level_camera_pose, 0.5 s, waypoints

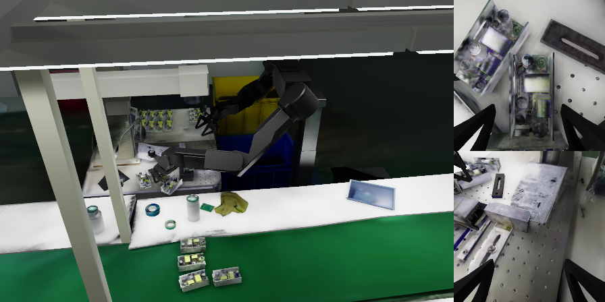R -141 1108 1813, -73 58 -36, -45 -1 89, 80. L -312 1175 1500, -35 91 22, 55 1 84, 77. Camera 1210, 0 56 83, 100 0 0
R465777703427558464455499589080 L422794625465591522555501584077

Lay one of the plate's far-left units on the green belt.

L421798626466591522555500584078
